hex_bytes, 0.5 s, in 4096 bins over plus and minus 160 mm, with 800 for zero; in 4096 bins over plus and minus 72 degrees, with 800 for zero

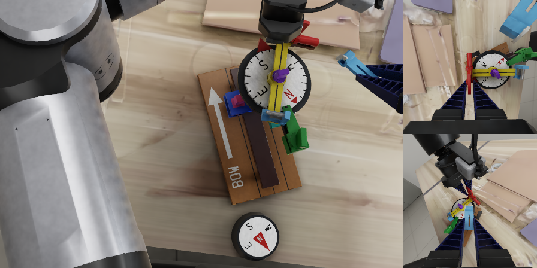R 294 597 186, -67 59 45, 70 31 64, 21. L 188 660 267, 21 97 -11, -17 -7 -98, 17. Camera 847, 12 98 16, 99 -12 0

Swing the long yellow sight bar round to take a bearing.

800800800800800800FFF6A28EC7AC8DA8114D1E80
